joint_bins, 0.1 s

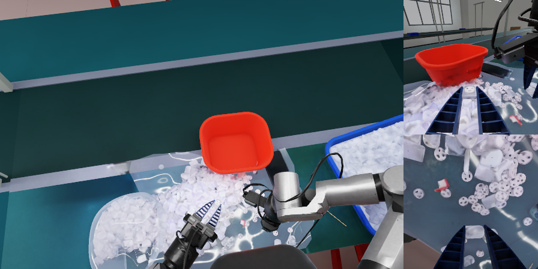R joints -73 -68 95 -122 113 -61 119, 252 -214 33, -1 0 -100, 75 -66 -1, 30. L joints -15 42 -72 -104 -101 34 -35, 315 -31 105, 70 -71 -6, -71 -70 0, 21. Camera 120 49 1102, 42 -7 -91, -17 -99 0

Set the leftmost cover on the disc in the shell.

117 142 119 142 110 121 127 59 128 128 128 128 128 128 128 31
